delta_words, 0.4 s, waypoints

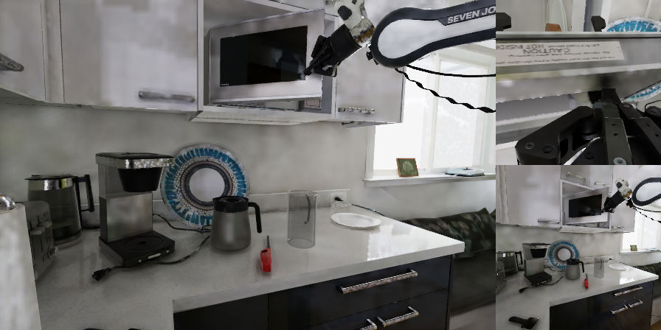R 180 -226 744, -49 32 81, 17 95 -27, 0. Camera 376, 0 8 100, 100 -1 0

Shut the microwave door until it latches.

R right 30 up 20 away 140 tipaway 8 cw 5 tipleft 5 close 1
